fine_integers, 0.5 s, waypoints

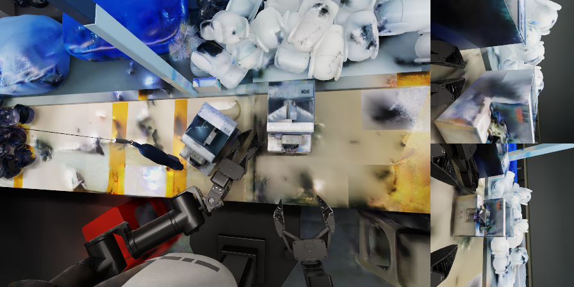R 217 -250 119, 96 16 -22, 15 -99 -6, 92. L 396 -111 32, 86 -45 -22, -47 -88 -4, 15. Camera 309 -210 849, 7 27 -96, 2 -96 -27
21652,-24994,11871,-23484,-1304,-18647,9240,39603,-11058,3236,21839,-5862,17649,1519

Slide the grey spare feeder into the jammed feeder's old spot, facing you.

21655,-24990,11879,-23494,-1286,-18653,9200,42274,-8607,2984,22710,-4741,18225,1833
